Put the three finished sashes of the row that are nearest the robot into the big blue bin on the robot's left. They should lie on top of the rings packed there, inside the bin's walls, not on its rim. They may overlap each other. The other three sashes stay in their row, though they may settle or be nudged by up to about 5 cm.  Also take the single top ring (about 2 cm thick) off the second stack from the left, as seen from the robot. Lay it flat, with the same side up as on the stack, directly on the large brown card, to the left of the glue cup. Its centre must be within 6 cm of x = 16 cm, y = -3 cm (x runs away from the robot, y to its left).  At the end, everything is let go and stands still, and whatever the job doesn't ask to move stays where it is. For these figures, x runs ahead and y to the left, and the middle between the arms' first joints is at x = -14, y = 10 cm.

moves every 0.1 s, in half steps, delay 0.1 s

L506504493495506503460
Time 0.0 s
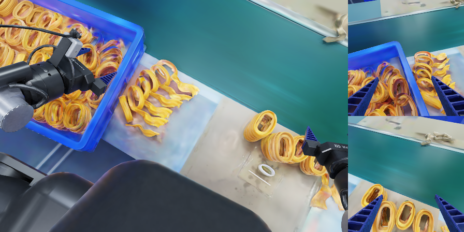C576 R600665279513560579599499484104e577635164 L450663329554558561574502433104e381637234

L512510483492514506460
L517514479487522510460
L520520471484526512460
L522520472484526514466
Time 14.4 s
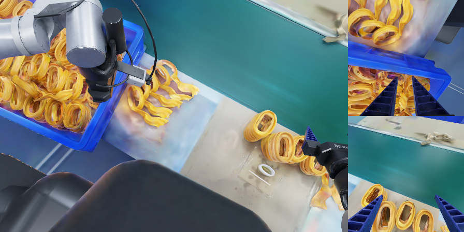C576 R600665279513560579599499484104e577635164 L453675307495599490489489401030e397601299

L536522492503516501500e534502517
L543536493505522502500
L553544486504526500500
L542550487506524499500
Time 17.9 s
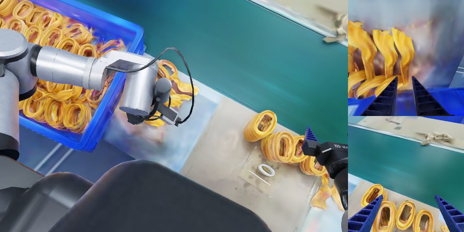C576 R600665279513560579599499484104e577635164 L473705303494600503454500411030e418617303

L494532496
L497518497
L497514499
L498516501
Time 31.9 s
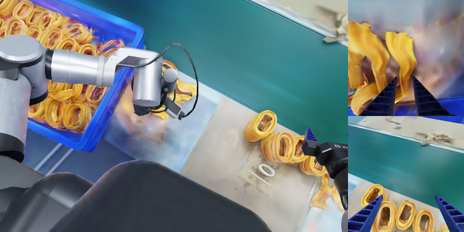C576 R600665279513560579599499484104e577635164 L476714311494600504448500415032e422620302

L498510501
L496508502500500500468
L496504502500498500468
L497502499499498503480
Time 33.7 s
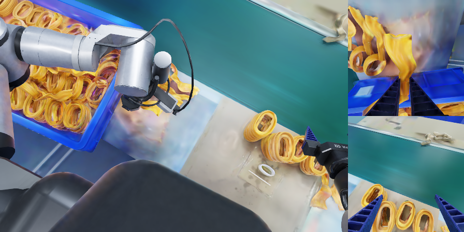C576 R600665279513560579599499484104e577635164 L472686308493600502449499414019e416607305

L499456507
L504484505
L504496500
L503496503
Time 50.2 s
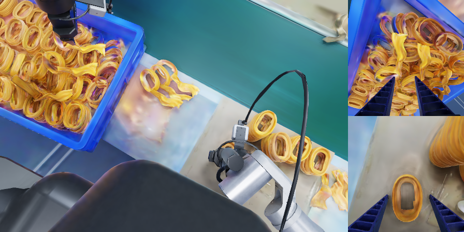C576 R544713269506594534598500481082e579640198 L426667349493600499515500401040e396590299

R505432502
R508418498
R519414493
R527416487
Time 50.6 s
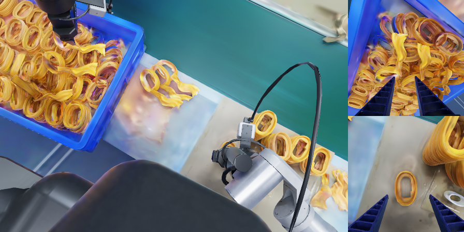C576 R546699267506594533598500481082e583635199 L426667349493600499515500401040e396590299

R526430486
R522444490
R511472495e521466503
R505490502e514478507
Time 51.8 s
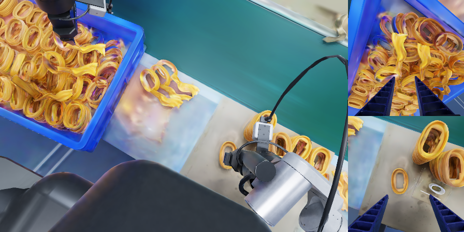C576 R551686265506594534598500481082e590626198 L426667349493600499515500401040e396590299

hold
hold
hold
hold
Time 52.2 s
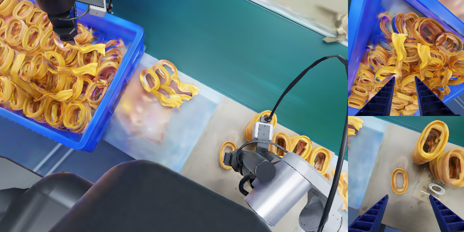C576 R551686265506594534598500481082e590626198 L426667349493600499515500401040e396590299

hold
hold
hold
hold
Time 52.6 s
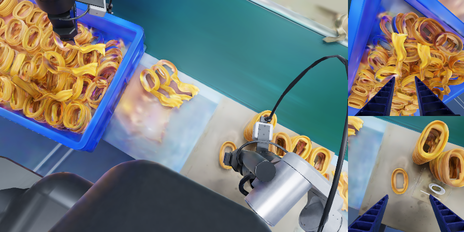C576 R551686265506594534598500481082e590626198 L426667349493600499515500401040e396590299

done
